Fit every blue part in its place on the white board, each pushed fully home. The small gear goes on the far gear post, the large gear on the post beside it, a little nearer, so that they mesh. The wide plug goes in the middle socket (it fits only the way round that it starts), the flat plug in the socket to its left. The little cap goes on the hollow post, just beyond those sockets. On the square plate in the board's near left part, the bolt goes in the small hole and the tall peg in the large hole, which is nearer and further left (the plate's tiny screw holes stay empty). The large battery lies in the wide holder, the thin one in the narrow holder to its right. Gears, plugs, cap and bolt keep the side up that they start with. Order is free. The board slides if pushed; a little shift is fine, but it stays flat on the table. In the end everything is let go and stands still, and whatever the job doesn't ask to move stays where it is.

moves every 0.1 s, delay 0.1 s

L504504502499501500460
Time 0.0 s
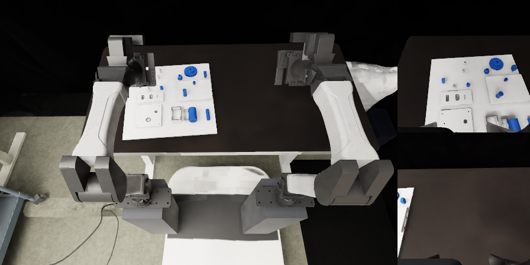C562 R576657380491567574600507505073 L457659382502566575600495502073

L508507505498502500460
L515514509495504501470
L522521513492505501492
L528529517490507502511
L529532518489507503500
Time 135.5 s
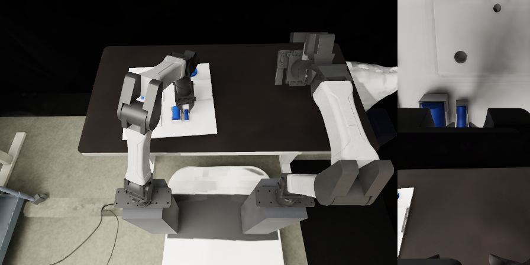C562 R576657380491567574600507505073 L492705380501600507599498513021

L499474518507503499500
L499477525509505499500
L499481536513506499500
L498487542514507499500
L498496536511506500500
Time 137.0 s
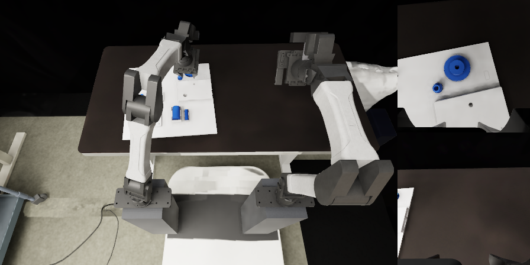C562 R576657380491567574600507505073 L493694419511587548599493489046

L501510539512506500500
L503511536511506499500
L503509527508505499500
L503510523507504499500
L502510520506503499500
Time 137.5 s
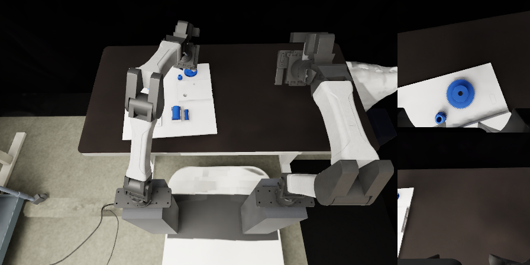C562 R576657380491567574600507505073 L493697428514581556598495483046

L503511519506503499500
L502512517505503499500
L501511515504503499500
L501512513504502499500
L501514512503502499500
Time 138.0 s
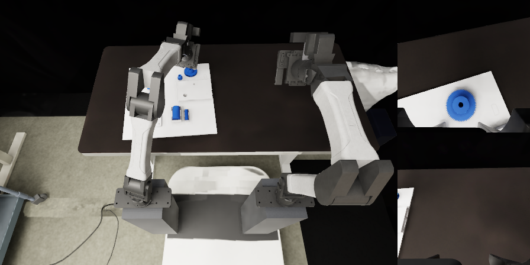C562 R576657380491567574600507505073 L494698432516578561598496480046

L501516511503502499500
L500516508
L500517505
L499517502
L499516501
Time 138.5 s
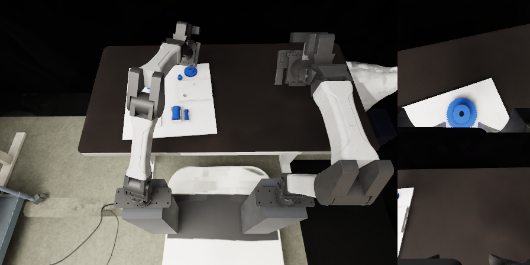C562 R576657380491567574600507505073 L494698435517575564598496479046

L499517500
L499517500
L499516499
L499512498
L499506498
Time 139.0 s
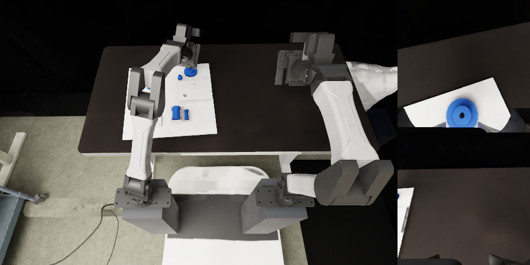C562 R576657380491567574600507505073 L494702435517576562598495479046

hold
L500497501
L500497501
L500497500
L500497500
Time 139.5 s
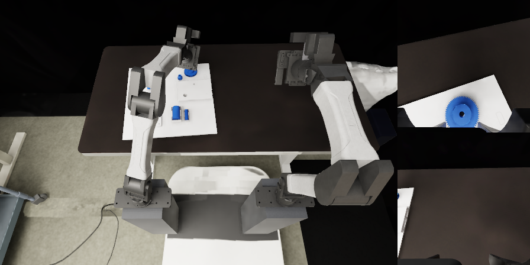C562 R576657380491567574600507505073 L494702435518576562597495478046

L500498500
L500498500
L500498500
L500498500
L500498500
L500498500
L500498500
L500498500
L500498500
L500498500
L500498500
L500501501
L501504503
L502508505
L502511507
L502512508
L503514509
L503512510
L503509511
L504507511
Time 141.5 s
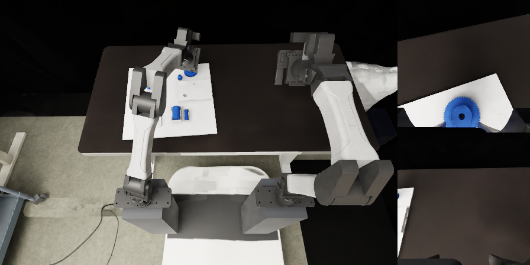C562 R576657380491567574600507505073 L494706436517577561598495478046

L504507511
L503506509
L503505508
L502503507
L502503506
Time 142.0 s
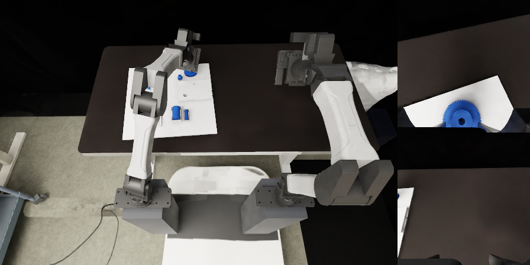C562 R576657380491567574600507505073 L494707437517577562598495478046

L502503506
L502503506
L502503505
L502502503
L501501502
hold
